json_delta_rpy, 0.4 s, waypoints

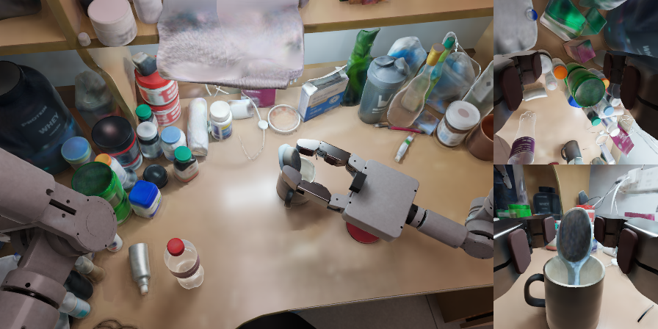R 511 -127 152, 60 80 3, 80 -60 -1, 63. L 441 436 249, 28 0 -96, 96 -2 28, 102. Camera 71 50 991, 46 -7 -88, -15 -99 0

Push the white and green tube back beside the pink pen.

{"right": {"position": {"x": -5.2, "y": -7.5, "z": 2.2}, "rotation": {"roll": 0.1, "pitch": -0.1, "yaw": 0.0}, "grip": 0.80}, "left": {"position": {"x": 0.1, "y": 0.1, "z": -0.1}, "rotation": {"roll": 0.0, "pitch": 0.1, "yaw": -0.1}}}
